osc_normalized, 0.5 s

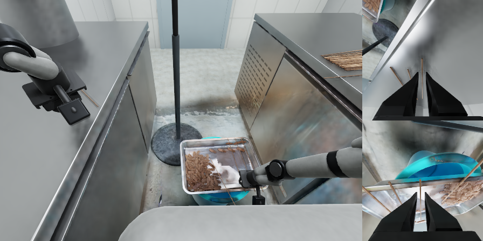R 382 -222 371, 26 17 -95, -6 99 15, 16. L 386 345 814, 19 19 -96, -70 72 0, 15. Base. Camera 68 59 1094, 70 -1 -71, -1 -100 0

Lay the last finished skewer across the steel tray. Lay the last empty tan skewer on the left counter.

[-0.021, 0.055, 0.166, 0.031, -0.005, 0.023, 0.63, 0.004, -0.033, 0.130, -0.002, 0.002, -0.005, 0.63, 0.000, 0.000, 0.000]
